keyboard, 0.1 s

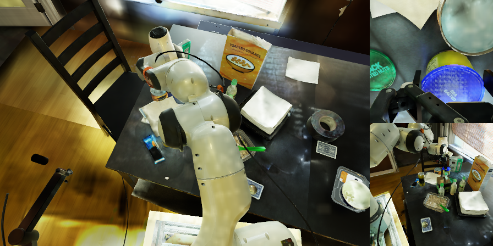R -81 968 745, 7 99 11, -89 1 45, 82. Camera 1035, 0 89 46, 100 0 0

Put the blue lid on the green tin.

> f1 x11
